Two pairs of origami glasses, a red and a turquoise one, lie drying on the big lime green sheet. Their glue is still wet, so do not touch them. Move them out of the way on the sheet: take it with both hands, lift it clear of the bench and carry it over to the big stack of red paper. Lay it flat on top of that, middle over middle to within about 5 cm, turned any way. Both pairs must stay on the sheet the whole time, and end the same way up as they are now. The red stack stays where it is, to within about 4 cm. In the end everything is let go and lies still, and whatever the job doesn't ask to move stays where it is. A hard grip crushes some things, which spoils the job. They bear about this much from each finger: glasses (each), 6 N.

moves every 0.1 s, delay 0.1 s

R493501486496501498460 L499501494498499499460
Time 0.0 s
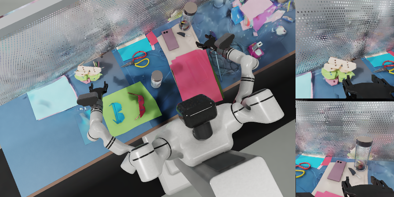C580 R577772385449557564579501562066e612735279 L429771317487558580599500516066e482734220

R487502473492502497460 L497502488495499497460
R488503478494500497472e504500490 L496501490496499498472e487495488
R490504479494501497490e508499490 L496500490496499499491e487494485
R492504474493502495500 L497503486495499498500
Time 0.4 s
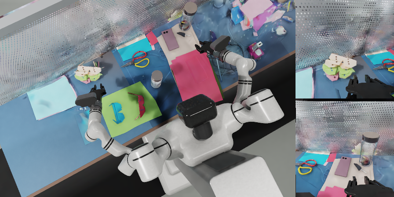C580 R572773377452564560580504560027e611735276 L429772314488562577598497518026e479733218

R486505468492501495500 L495504484494499498500
R489504478494501497500 L497503489496499499500
R489505478494501498500e506499495 L497502489496499499500e489494490
R485506473493502497500e507499495 L498504486494499497500e486493489
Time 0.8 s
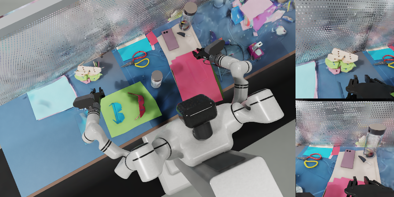C580 R567774366456572554582507558025e609736274 L428773309488567573598495520025e476732215

R487507469493501494500 L495504484494499498500
R492504481495501496500 L498503491496500499500
R488503480495501498500e502500502 L498503491496499498500
R485505474493501497500e504500503 L498505487495498497500
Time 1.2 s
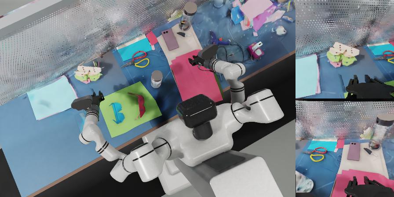C580 R561776356461579548583508555025e608736272 L427775304490573568597493522025e472729212

R485507470492501495500 L497506485494499497500
R491504482496501497500 L498504490496499499500
R487503482496500498500e502500505 L498504491496499499500
R486507475494502497500e502500510 L499507488495499497500
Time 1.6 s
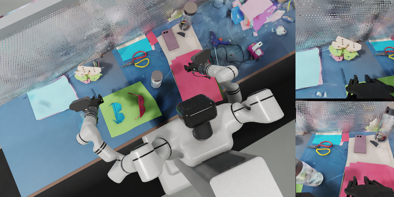C580 R556779346465585541585510552025e608736274 L426777300491577563597492524025e470728212

R482507471494500496500 L498508485494499497500
R491504484496500497500 L499504491496499498500
R488504483496500498500e498500512 L499505491496499498500
R484507476494502497500e498499516 L499507488494499497500
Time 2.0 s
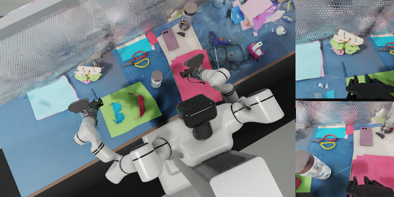C580 R550781336469589534586511550025e606736277 L426779295493582557596489526025e467727212

R481508472494500496500 L499509485493498497500
R481508474494500497500 L499509486494499497500
R479509472494500497500e490498520 L500510485494499497500
R479509473495500497500e490496523 L500509486494499497500
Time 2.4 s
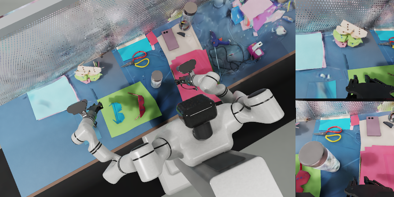C580 R542785325473593526588512546025e603735283 L426783289496587550595487530025e465726212

R480509475495499497500 L501510486493499496500
R480509475495500497500 L501511486493498496500
R478508474495500497500e483493524 L501510487494498497500
R477509476496499498500e481491526 L501511486494499497500
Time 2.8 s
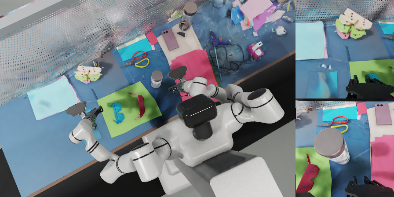C580 R533789313478596518589512544025e597734291 L426787284500591542593485533025e462724212

R477510478497499498500 L501512485493499497500
R478509478497499498500 L501511486493499497500
R476509478497499499500e476486522 L502510488494499497500
R477509481498499499500e476484521 L502510489495498497500
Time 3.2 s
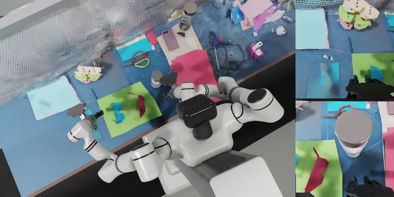C580 R524793303481597513590512542025e589730299 L427792278503594533592484536025e461723213

R481507487499499499500 L502509490495499497500
R485505489499499499500 L502507491496499498500
R491503492e488489511 L501504495
R492502494 L502504496498500499500
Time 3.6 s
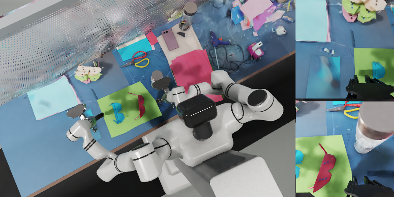C580 R518796298482598510590512542025e581725304 L427795274506596528590483539025e460723214

R492503497500500500500 L502505495497500499500
R491503494 L501504496
R492503495e489489510 L501504496498500499500
R494503496e490488511 L501504496
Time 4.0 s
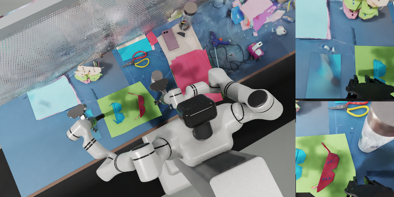C580 R514797295482598510590512541025e578723306 L428797273507596525590483540025e459723215

R495502499 L501502497499500499500
R495502498500500499500 L501502498498499499500
R494502496e490490506 L501503498
R495501497e492487511 L500502498
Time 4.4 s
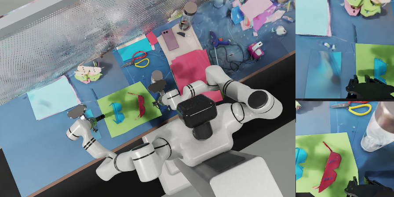C580 R513799294483598510591512541025e575720308 L429798272508597523589482541025e459723215

R498500501 L500501498
R500500502
hold
hold
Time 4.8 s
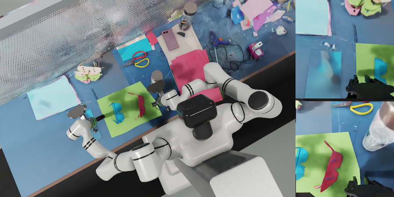C580 R512799294483598510590512541025e572717310 L428798271508597523589483541025e459723215

R500502501 L501503500
R499505502 L502506501
R500506503e498492508 L503507501
R500506502e497489510 L503506502
R499503504 L502504501
